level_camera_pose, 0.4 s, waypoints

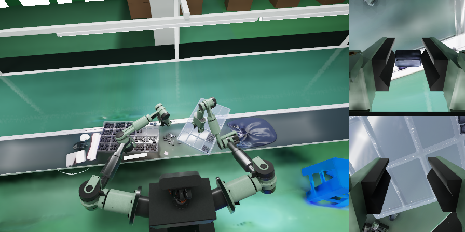R 149 1237 718, 0 100 8, 64 7 -76, 37. L -102 1287 796, 8 98 19, -95 2 33, 25. Camera 1361, -2 83 56, 100 3 0
R537809429500600508564507424037 L474822449508598519405502533025

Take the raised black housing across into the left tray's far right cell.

R536810429500600508565506424038 L440828451500600506400500501021
